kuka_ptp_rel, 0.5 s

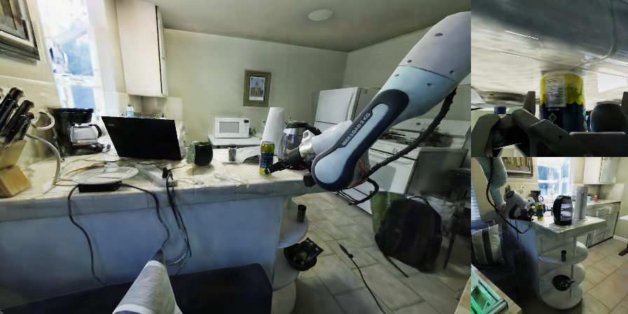R joints 3 17 11 -140 9 212 -10, 649 128 40, 79 15 -59, -18 98 1, 87. Camera 134 617 293, 82 -49 -28, -50 -86 4

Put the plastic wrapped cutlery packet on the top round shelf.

PTP_REL {A1 8.62, A2 1.79, A3 -0.52, A4 5.12, A5 11.11, A6 -0.87, A7 -6.05}
